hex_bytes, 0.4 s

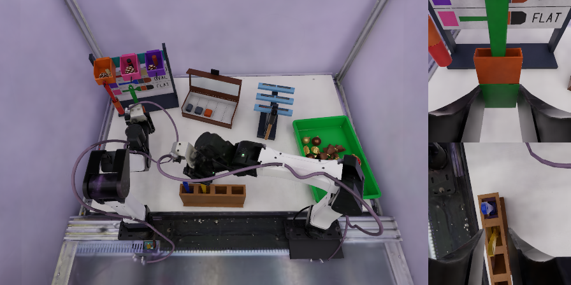R -85 756 295, -72 68 9, 15 3 99, 28. L -319 836 586, -19 9 98, 98 0 19, 39. Camera 973, -2 88 48, 100 3 0

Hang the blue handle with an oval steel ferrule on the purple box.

7BA7DC86584F79F736AA37FA8028018037F7803FFF
